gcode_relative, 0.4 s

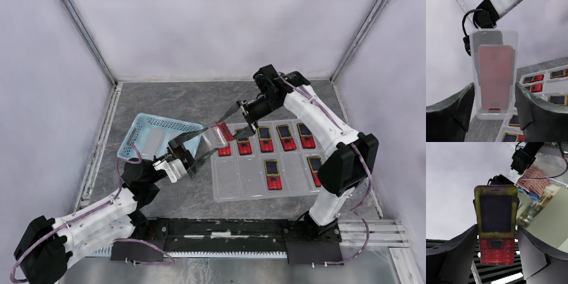R 248 -1 305, -27 84 -47, -67 -51 -53, 55. L 196 51 325, 30 -87 39, -68 -48 -55, 60. Camera -111 18 857, 50 3 -87, 1 -100 -3

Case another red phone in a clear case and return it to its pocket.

T1 G91 G1 X-2.0 Y2.8 Z-0.3 A-0.2 B-0.2 C0.0 S39.7
T2 G91 G1 X-0.9 Y-0.5 Z0.4 A-0.2 B-0.1 C0.0 S43.7
